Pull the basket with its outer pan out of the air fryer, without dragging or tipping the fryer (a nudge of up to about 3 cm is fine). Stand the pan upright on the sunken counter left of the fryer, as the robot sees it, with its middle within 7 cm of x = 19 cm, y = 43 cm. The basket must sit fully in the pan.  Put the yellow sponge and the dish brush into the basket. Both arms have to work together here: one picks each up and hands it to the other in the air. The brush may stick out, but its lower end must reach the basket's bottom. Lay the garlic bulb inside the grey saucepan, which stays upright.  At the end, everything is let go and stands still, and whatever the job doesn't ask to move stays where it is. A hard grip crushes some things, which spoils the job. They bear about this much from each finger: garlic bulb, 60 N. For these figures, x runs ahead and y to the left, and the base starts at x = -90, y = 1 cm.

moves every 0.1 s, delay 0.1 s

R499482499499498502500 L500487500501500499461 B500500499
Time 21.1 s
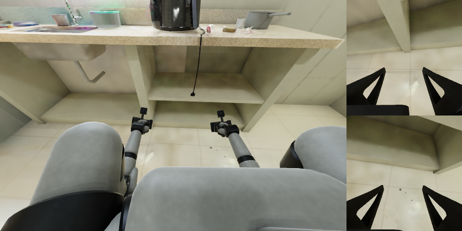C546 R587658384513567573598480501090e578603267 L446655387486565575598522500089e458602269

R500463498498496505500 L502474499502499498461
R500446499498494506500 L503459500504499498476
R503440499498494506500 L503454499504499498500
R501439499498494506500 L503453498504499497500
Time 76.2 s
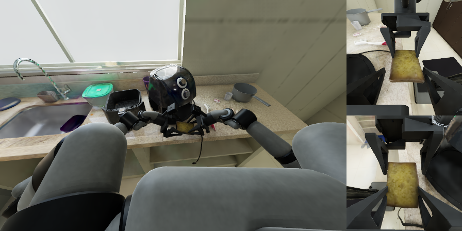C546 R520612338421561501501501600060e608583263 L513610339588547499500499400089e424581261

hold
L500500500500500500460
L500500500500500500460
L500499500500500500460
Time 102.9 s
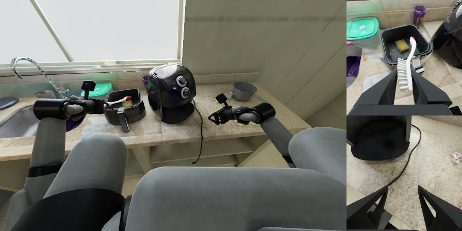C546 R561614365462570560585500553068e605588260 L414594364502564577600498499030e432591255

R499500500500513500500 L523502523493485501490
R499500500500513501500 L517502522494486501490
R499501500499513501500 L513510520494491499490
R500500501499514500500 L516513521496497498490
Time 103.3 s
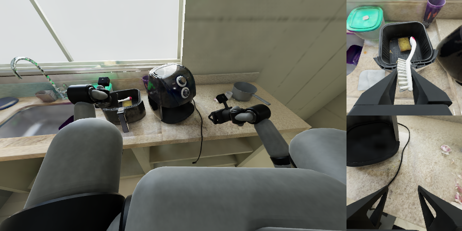C546 R562615365474571565593500536068e597595260 L423597372489571569599499517030e443594271

R499499501500512500500 L509513518497499499490
R498499500500509500500 L505513515
R501499500500507499500 L504510513499499500490
R500499500501504499500 L503506508
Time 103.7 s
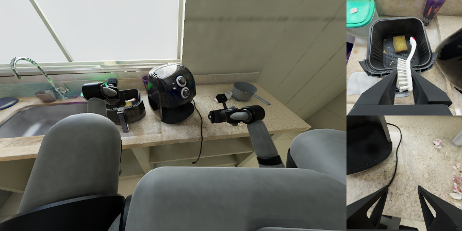C546 R562615365483572568597501523068e588601261 L426603378489574566598499518030e446593277

R500500500501503499500 L501504507499500501490
R501500499500503500500e487507500 L500505508
Re486507500 L500506507
R498499500500502500500 L500505506499500500490
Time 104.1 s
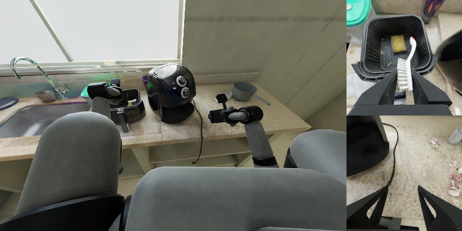C546 R562615365486572568598501520068e584603261 L427605380490575565598499518030e447592279

L500505506e506500507
R500499500500502500500 L501505507e507501507
L504506506
L505504504
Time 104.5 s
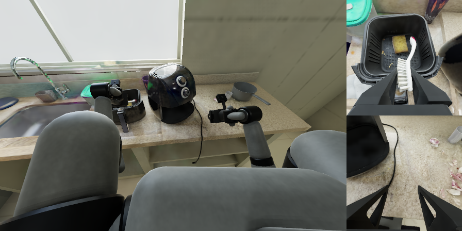C546 R562614365486572569598501519068e582604261 L426606382488576564598500518030e448592280

Re493504499 L502503502
Re493504499 L502503501
R499501499 L502503501
R499502499 L502503501
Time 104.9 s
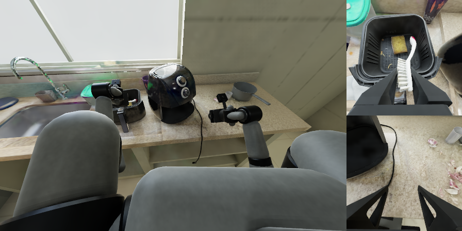C546 R563614365488571569599500517068e580604261 L426606382488576564598500518030e448592280

L502503501
L502503501
L502503500
L501502500
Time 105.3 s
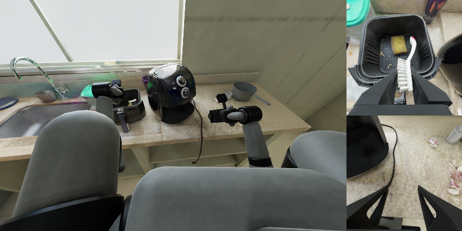C546 R563614365488572569598500517068e580604261 L426607382489576565598499518030e449592280

hold
hold
hold
L500501502497500500490
L500501504495500499490
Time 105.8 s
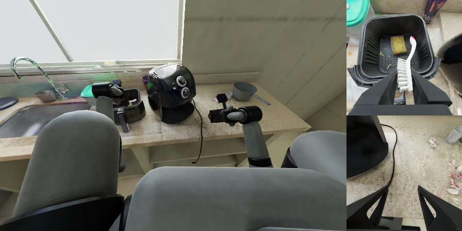C546 R563614365488572569599500517068e580604261 L426607383489576564598499518030e448591282

L499501504494500499490
L498501503494500500490
L499501501496500500490
L499502499
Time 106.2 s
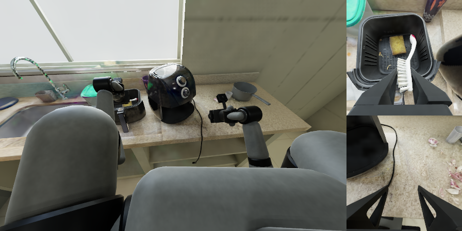C546 R563614365488572569599500517068e580604261 L426606385490580559598499517030e448588285

L499503498
L499503497
L499503497
L499503497
L499503498
L499502498
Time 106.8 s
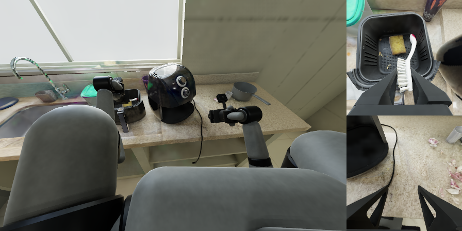C546 R563614365488572569598500517068e580604261 L427606385490580559598499517030e448587286

L499502499
L499502499
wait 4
L500501500500500500537
L500501500500500500537
L500500501501500500532
